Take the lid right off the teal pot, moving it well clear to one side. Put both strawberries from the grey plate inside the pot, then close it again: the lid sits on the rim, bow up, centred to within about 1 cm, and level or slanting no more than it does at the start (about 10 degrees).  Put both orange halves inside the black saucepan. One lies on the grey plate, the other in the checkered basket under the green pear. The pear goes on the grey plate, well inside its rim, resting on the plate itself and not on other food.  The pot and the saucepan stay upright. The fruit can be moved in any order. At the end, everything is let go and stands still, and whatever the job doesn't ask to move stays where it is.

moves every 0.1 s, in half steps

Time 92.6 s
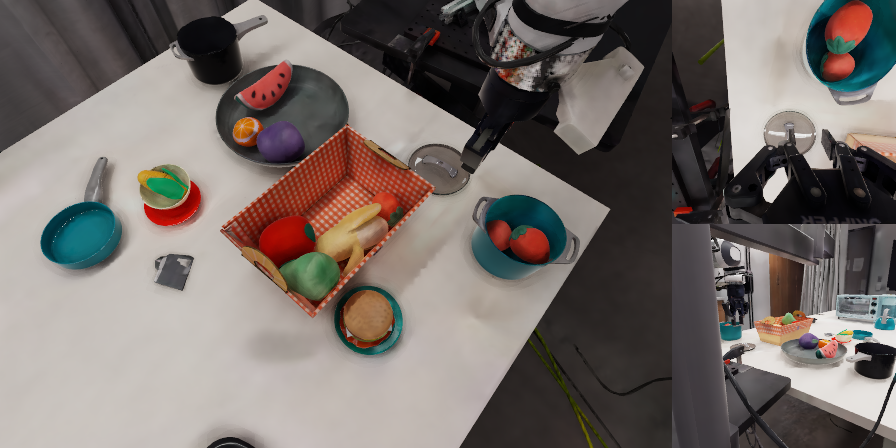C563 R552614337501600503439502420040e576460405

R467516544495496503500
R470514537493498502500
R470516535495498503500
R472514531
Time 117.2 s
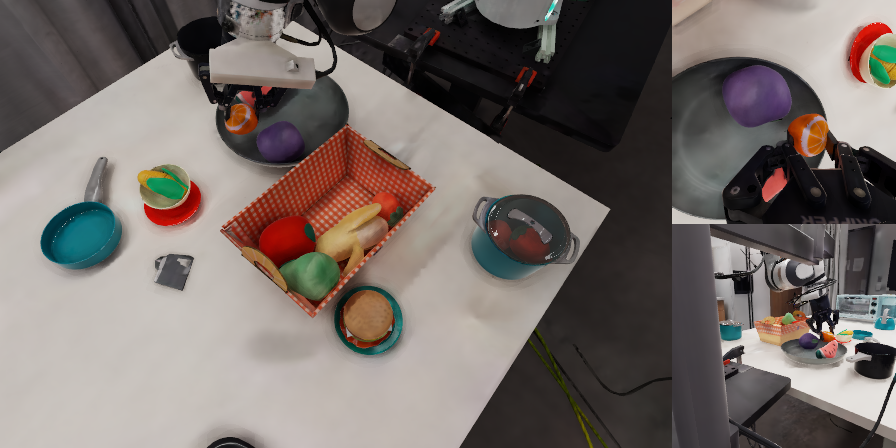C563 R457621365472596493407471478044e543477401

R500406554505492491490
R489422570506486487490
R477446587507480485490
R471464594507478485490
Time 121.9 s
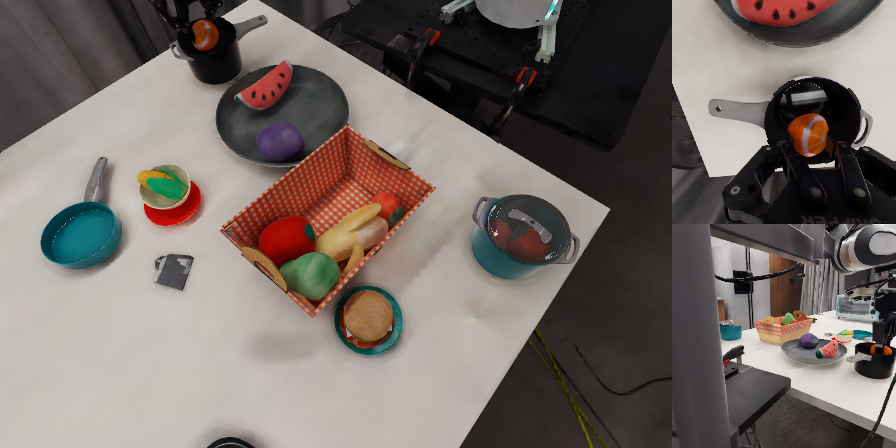C563 R433622418502600501424502435044e525484425

R484530499
R484524497
R486522498
R491516495
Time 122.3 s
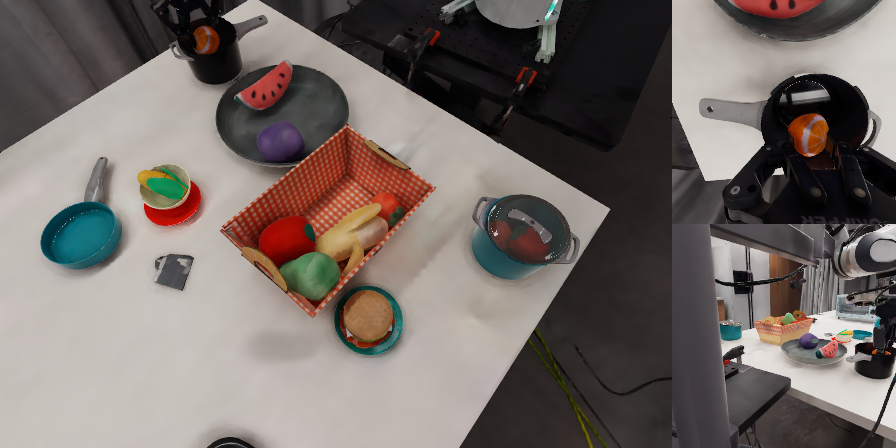C563 R432625418502600502424503435044e523487424

R497510495
R502506494
R504502495
R506502495
R506502495
R506502495
R506502495
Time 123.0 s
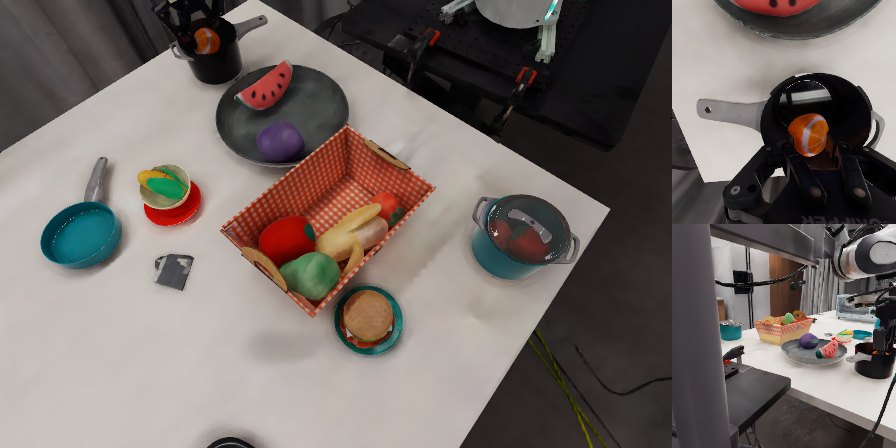C563 R432626418501600502424502435044e523487424

R506502495497500503515
R506500495497500503515
R506498495497500501515
R504496495497500501510
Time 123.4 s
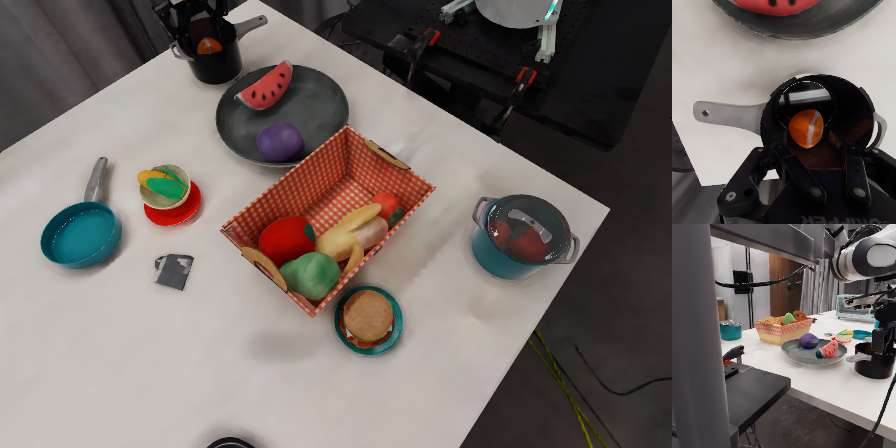C563 R432627418500600500424500436058e523487424

R503494497
R503492497
R503492497
R503494497
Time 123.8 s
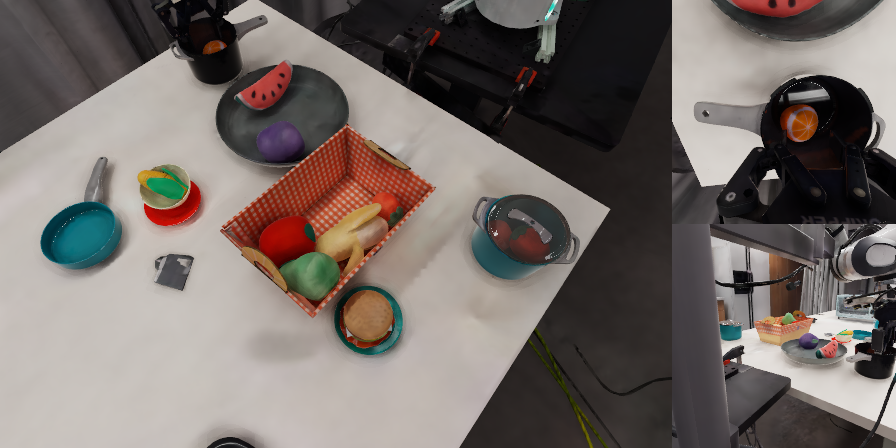C563 R432626418500600500424500436059e523487424

R503496497
hold
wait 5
R506480500
R511460497
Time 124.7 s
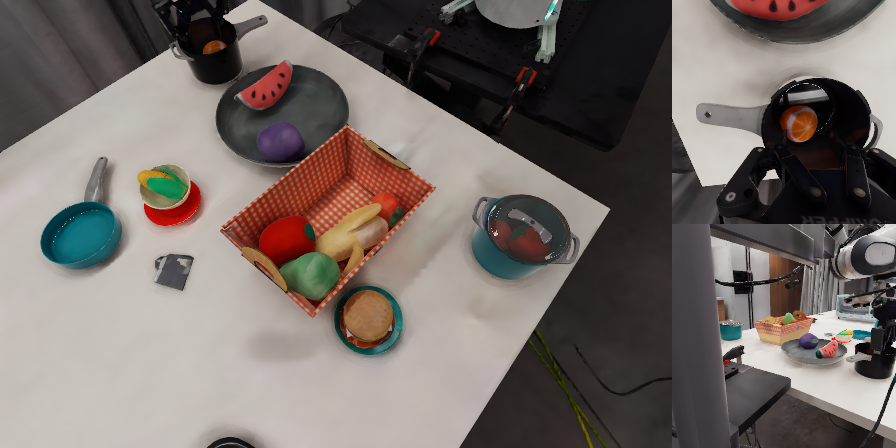C563 R432625418499600500424499435059e524485425

R522434496
R531412495
R529402486501500498513
R525402480503500499513
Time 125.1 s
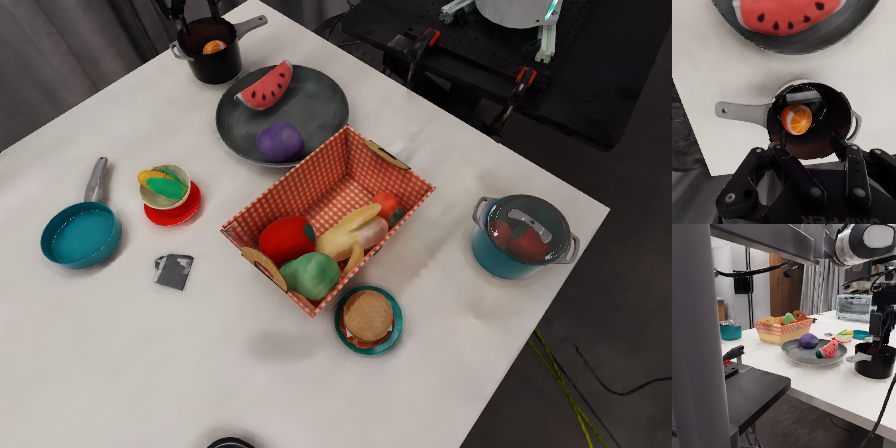C563 R434614416499600498424498435066e529479425

R526422462501496498511
R529444446500496500500
R537468434500494500500
R542486425499494502500
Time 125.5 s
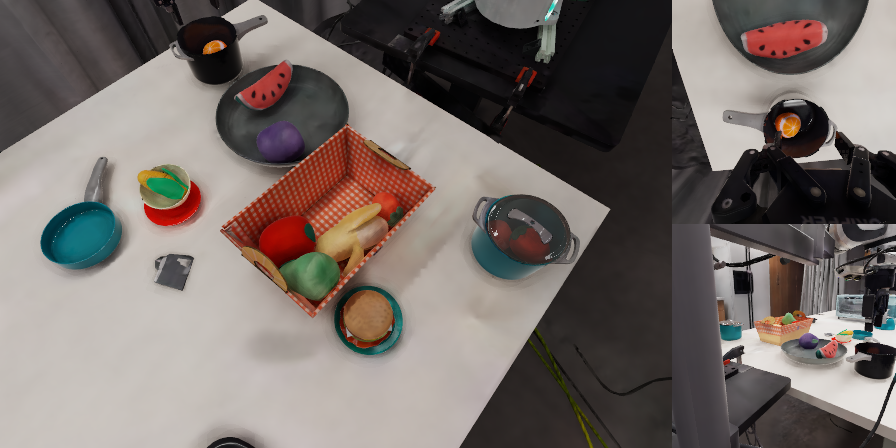C563 R437605407498600497427497431072e536474424

R546494420497496501500
R544496419497496503500
R542494419496496505500
R541492421496496505500
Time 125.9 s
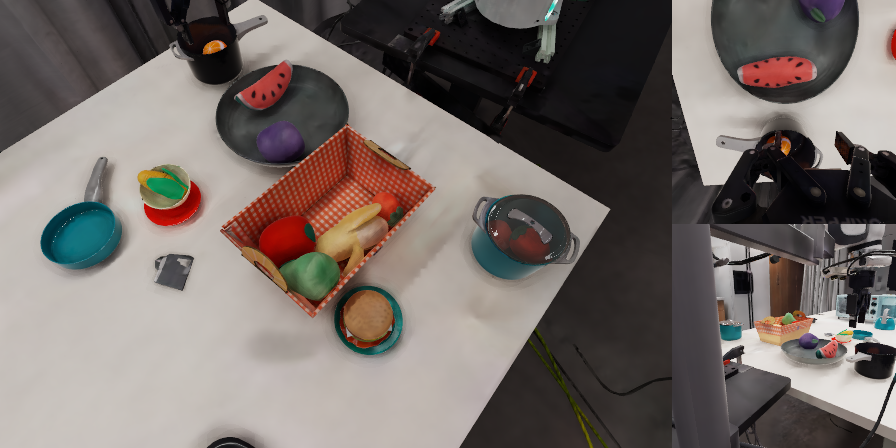C563 R444605395498600495431495427072e539471421

R541492421496498507500
R541490421496498507500
R541492421496498507500
R542492419496496505500
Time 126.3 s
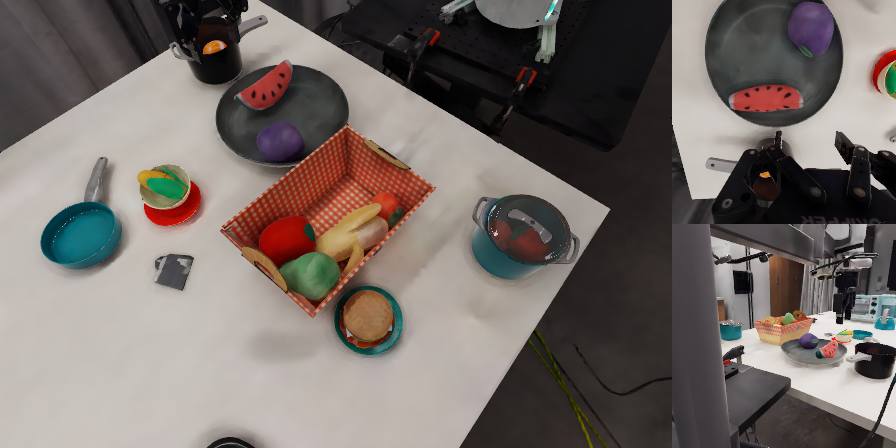C563 R451604382496600493435492424072e542469418

R540492418494496505500
R538492418494498506500
R538492419494498506500
R538492419496498507500
